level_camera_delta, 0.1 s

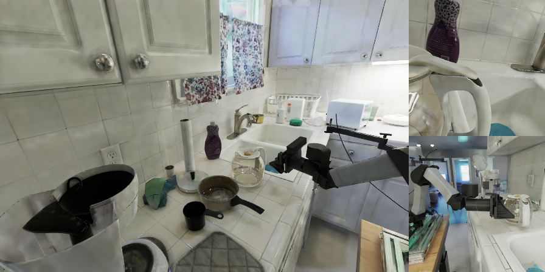R 301 417 708, -55 4 83, 81 -20 55, 42. Camera 495, -2 35 93, 100 6 0

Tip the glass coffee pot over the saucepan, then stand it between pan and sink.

R490508519495501499499
